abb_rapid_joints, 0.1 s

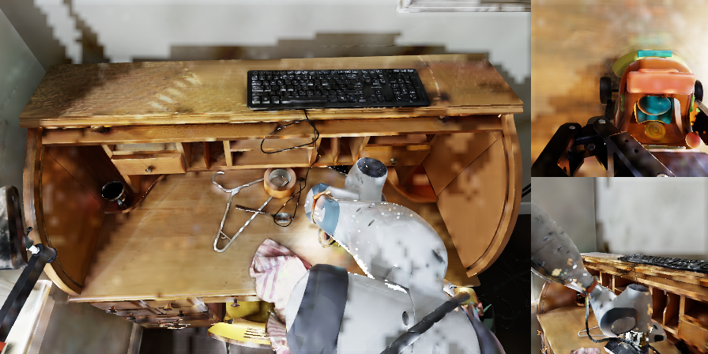R joints -25 43 7 -100 -7 143 -27, 624 -215 210, 0 0 -100, -21 98 0, 70. Camera 221 21 1082, 57 1 -82, 3 -100 0
MoveAbsJ [-25.3,42.6,6.8,-99.8,-7.2,143.1,-27.1], vmax, fine, tool0;
g_MoveTo 70.3;

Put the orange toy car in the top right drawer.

MoveAbsJ [-26.0,38.0,7.1,-102.0,-6.5,140.8,-27.9], vmax, fine, tool0;
g_MoveTo 29.8;
